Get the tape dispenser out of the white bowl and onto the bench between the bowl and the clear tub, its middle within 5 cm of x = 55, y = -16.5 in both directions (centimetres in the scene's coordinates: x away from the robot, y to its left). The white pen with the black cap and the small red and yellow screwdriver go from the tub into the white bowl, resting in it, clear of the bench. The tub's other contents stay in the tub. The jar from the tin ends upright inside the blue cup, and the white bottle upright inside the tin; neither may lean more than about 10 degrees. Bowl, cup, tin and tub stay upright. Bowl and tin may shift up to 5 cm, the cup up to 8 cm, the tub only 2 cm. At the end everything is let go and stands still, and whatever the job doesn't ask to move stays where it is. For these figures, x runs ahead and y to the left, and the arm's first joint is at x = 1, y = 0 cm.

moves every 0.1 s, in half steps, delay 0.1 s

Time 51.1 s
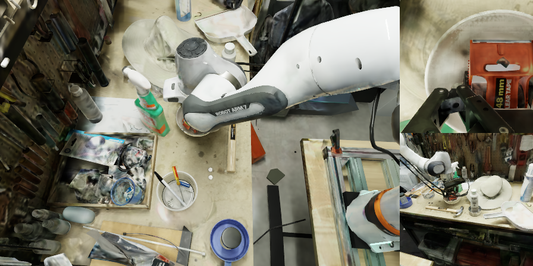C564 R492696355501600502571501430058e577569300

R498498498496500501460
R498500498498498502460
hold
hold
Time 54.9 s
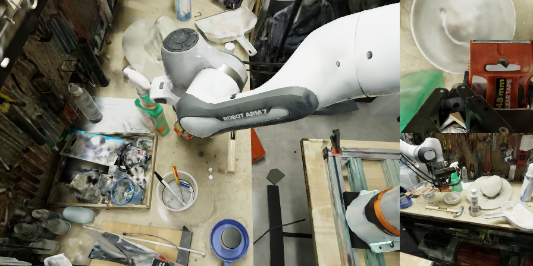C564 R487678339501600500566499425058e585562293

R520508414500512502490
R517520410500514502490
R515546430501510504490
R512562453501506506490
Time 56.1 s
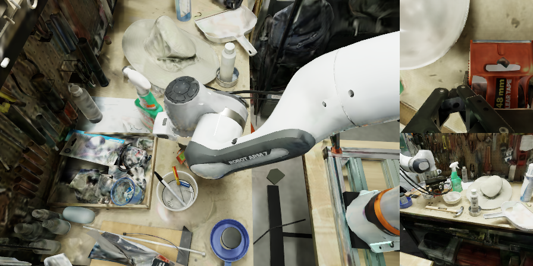C564 R489693323503600500560498420058e582563290

R500524492498502508490
R500524492498502508490
R502522490498502508490
R502516490497502505490
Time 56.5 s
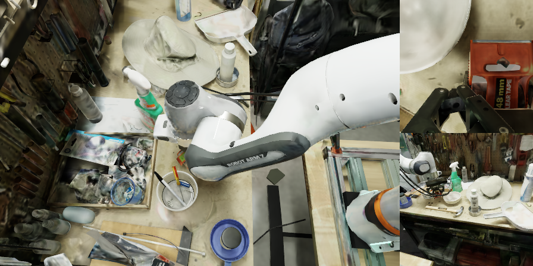C564 R489696323503600501560499420058e581564290

R502510490497502505490
R502506490496502507490
R500504492496502507490
R500504492496502507490
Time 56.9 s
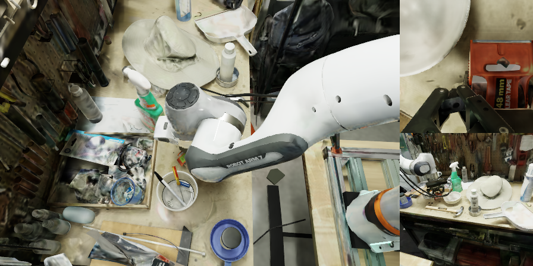C564 R489697323503600501560499420058e580565291

R500504490496502507490
R502502490497502505490
R504502493
R506502493
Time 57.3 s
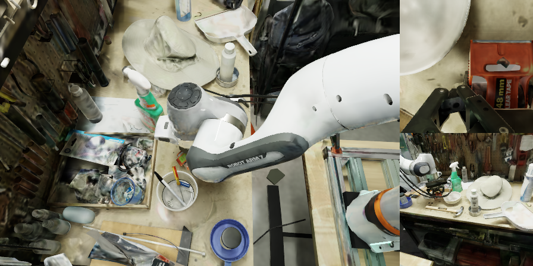C564 R489698323501600501559500420058e580564291

R506502493
R506502493
R506502493
R505502495
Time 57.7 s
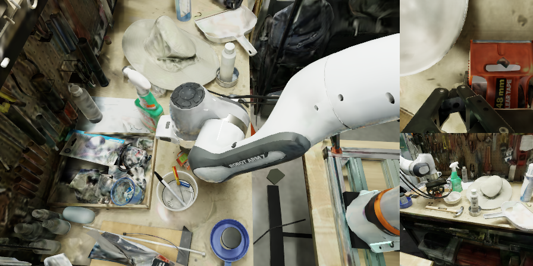C564 R489698323499600500559500419058e581564291

R505502495
R505502497
R505502497
R505502497500498498517
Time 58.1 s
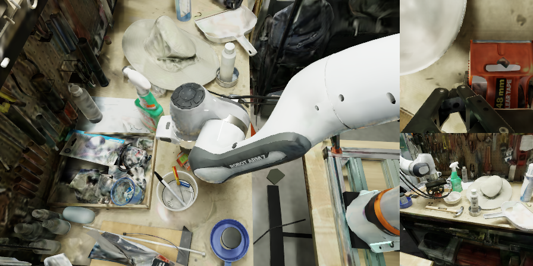C564 R489698322499600500559500419058e581564291

R505502497500500498517
R505502497500500498517
R502500500500500498510
R494492507
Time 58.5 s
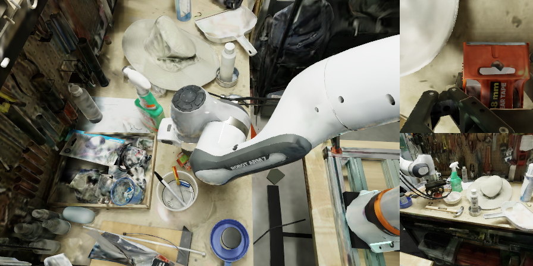C564 R490699321501600499560499420074e581564291

R492490509
R492490509
R492490509
R494494509
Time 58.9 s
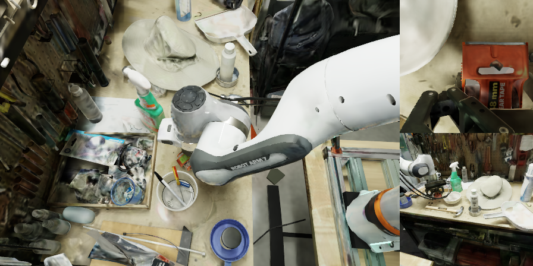C564 R490698321500600500560500420075e581564291

R497496505
hold
hold
R500470500
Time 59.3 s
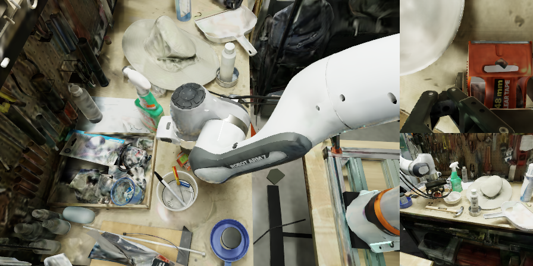C564 R489697322500600500560500420075e582564291

R500436500
R500414500500512500500
R502404502502524500500
R504412501502538500500
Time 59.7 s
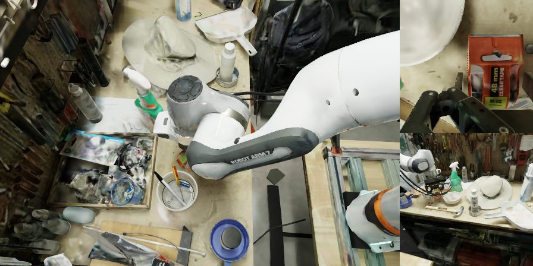C564 R489690322500600499557499418075e584562290

R504426499502546500500
R500438498502550498492
R497446495502552498492
R488450491504552499486
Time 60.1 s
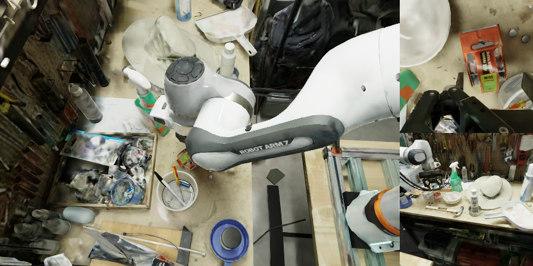C564 R488678321500600498538498407070e590559289

R482454490505554497492
R471466484505554497486
R463476480505554497492
R458490479505554497486
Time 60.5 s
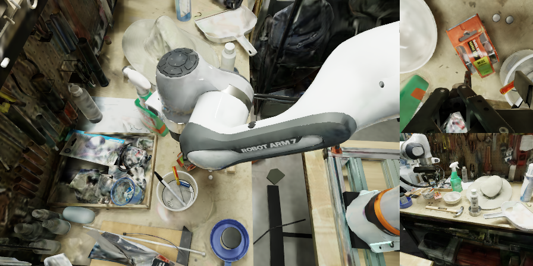C564 R485671318499600497511498401054e591558288

R451500479505554497492
R447508480505554497486
R445514480505554497492
R443514480505554497494
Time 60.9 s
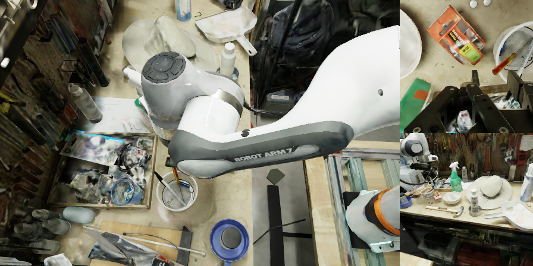C564 R478668312499600498481498402034e588559286

R441514477505554497500
R443512480503552497500
R448512483503546497500
R456512486503540497500
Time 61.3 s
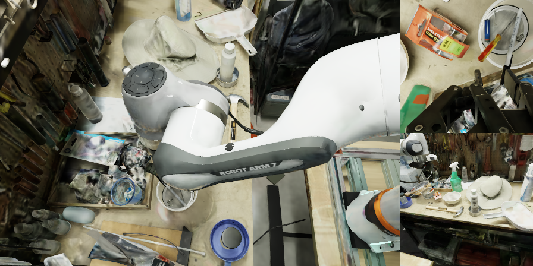C564 R472668308499600499460498409034e584561285

R468512495503528497500
R472512496502522498500
R476512497502520498500
R477510495500520498500
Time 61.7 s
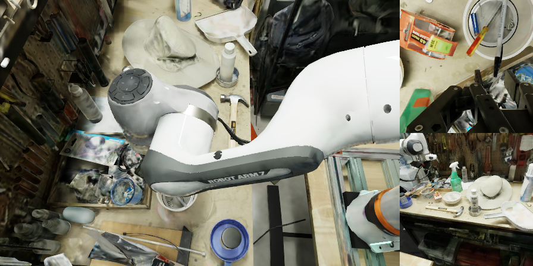C564 R468668306499600499447499415034e581563284

R477512493500520498500
R475512493500522498500
R475512493500520498500
R480514496500514498500
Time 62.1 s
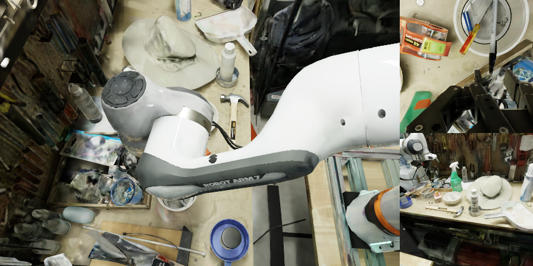C564 R466668304499600500440500420034e579564283

R484514499500510498500
R489514502500506498500
R491512502
R491512502
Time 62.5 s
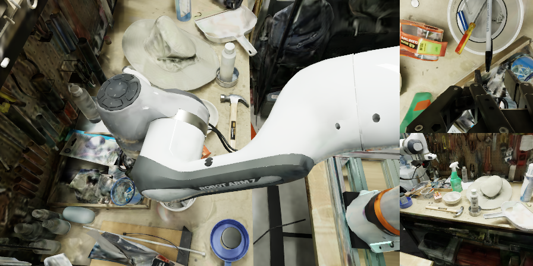C564 R465668304500600500437500422034e578565283

R492512500
R494512501
R494510501
R496504499
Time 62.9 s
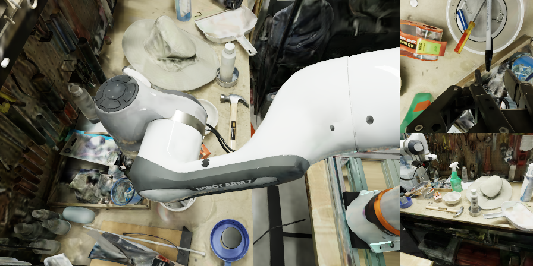C564 R464669304500600500436501423034e577566283

hold
hold
R502496498
hold
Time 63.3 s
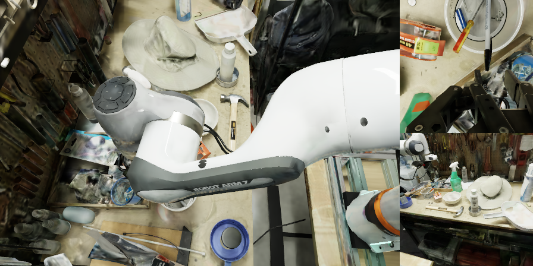C564 R463670304500600500436501423034e576567283

hold
hold
hold
hold
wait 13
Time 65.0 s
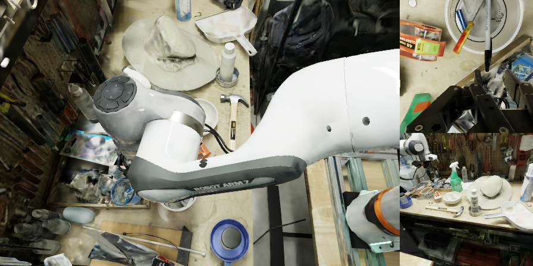C564 R464669304501600500436500423034e576567283

hold
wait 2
R498526500
R498552498
R497570497
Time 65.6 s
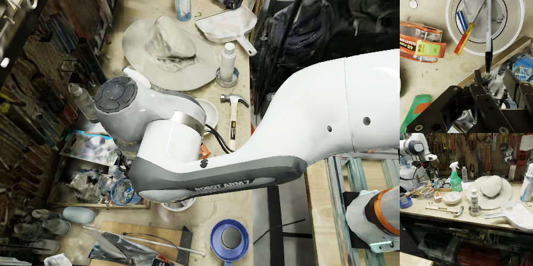C564 R465670304501600500436501423034e576567283

R490580498
R485574501
R482562500
R482540500
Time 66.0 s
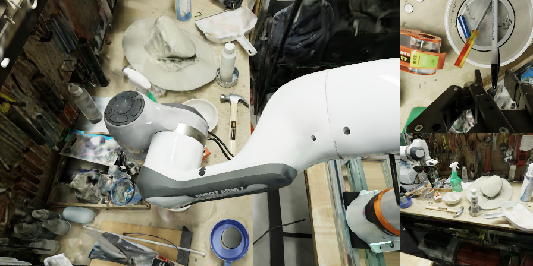C564 R466681303502600500435502424034e574568283

R482524500
R482512500
R482508500
R482508500499498504466
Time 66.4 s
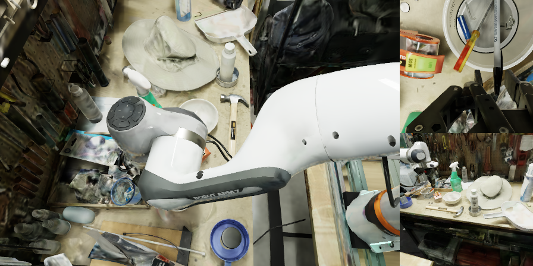C564 R466682303502600500435502424034e573569283

R484510499499498504466
R488510499500498502469
R491506502500498502479
R493502503500498500490
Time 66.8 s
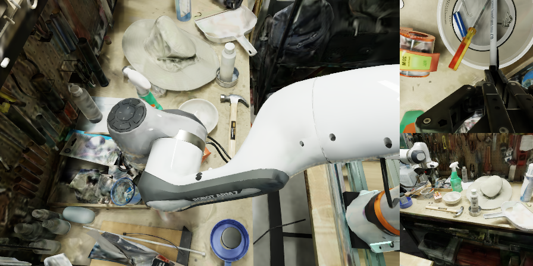C564 R465683303500600500436500423010e573570283

R495502503498500500492
R495502503500500500492
R497502503500500500492
hold
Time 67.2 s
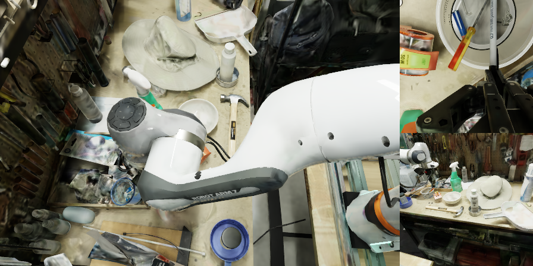C564 R464683303500600500436500423009e572570283

hold
hold
hold
R500482500
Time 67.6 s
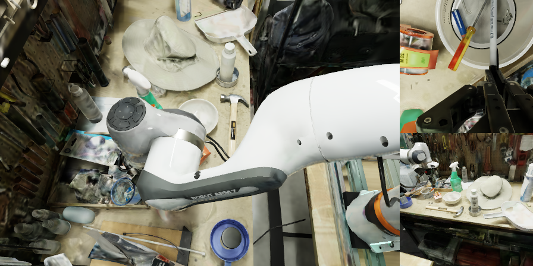C564 R464683303500600500436500423009e572570283

R500466502
R500436502
R503410503
R507388504
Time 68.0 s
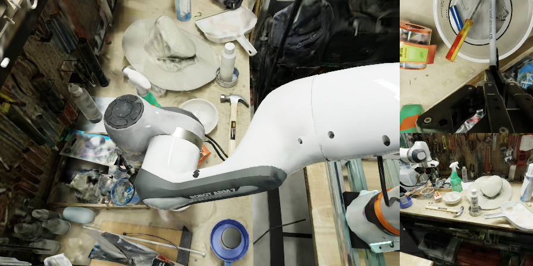C564 R462681304499600500436499423009e573570283

R511372506
R517400506
R519434506
R521468507503500495492
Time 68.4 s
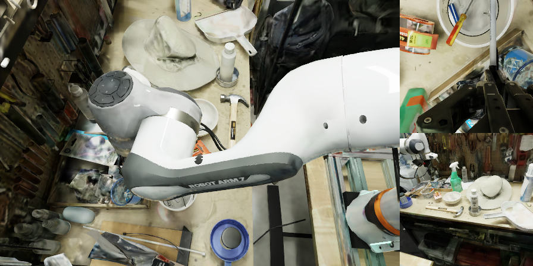C564 R460666303498600498436497423009e575567283

R521486507504500493492
R521490507503500495492
R519490508503500495492
R515488507
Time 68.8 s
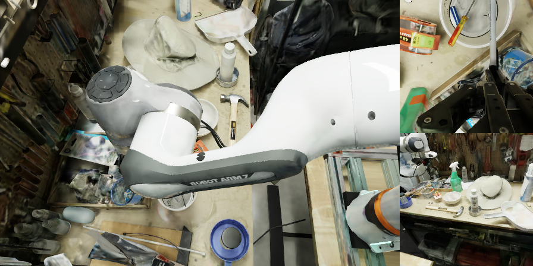C564 R461665303499600498436498423009e576566284

R513488507
R509488504
R506492501
R502496498
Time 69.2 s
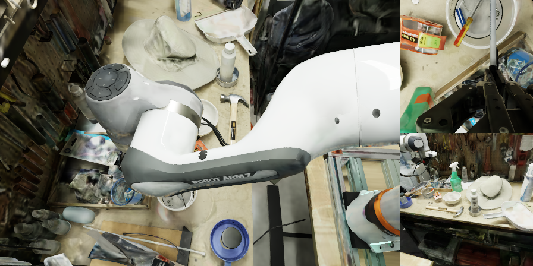C564 R463664304500600499437500423009e577566284

hold
R500504498
R500504498
R500504498
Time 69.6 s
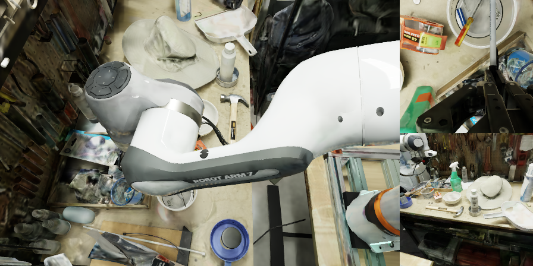C564 R463663305500600499436500423009e577566284

R500504498
R500504498
R502504500
R502504500
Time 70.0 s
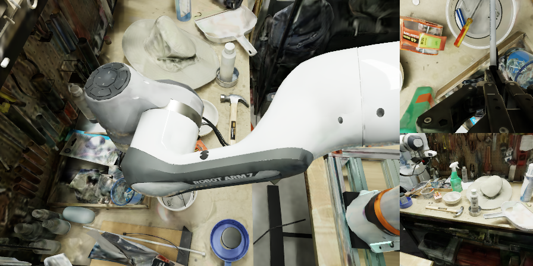C564 R463663304500600500436500423009e577566283

hold
hold
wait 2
R518494522500504500492
R538488543498508500492
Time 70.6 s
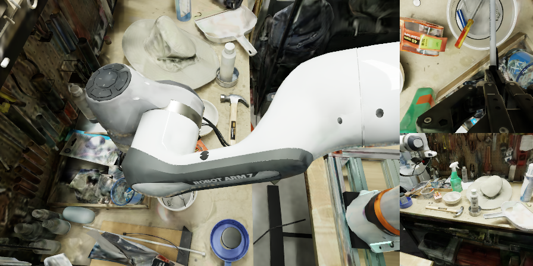C564 R463663304501600500436500423009e578566284

R546484553498510500492
R558480562496514499492
R564476563494520499492
R570476566492524498492
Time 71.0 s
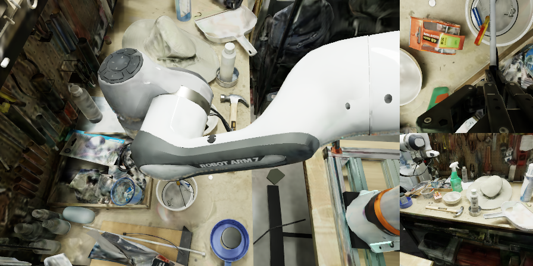C564 R469662313502600500431501427009e580564285

R557480549492520498492
R556482547490520498492
R555484549488522497492
R558484555486526497492
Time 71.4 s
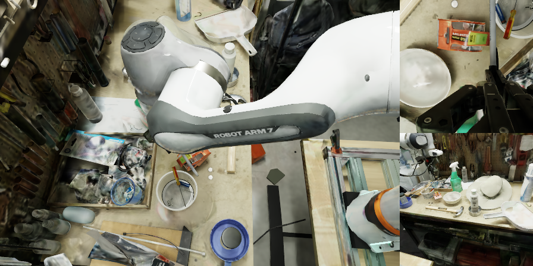C564 R477660324503600499424502435009e585561288

R546486543488522499492
R541488546486522499492
R539490549486524499492
R540490560486528499492
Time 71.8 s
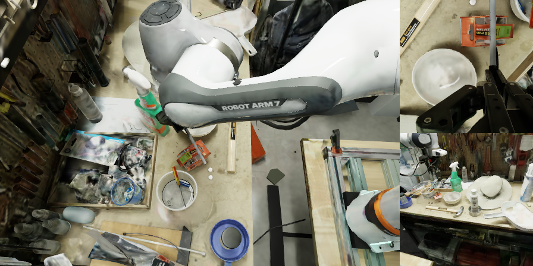C564 R484659334505600497417502444009e588560290

R531490547488522499492
R522494552485522501492
R515498556485524501492
R508500569486528499492
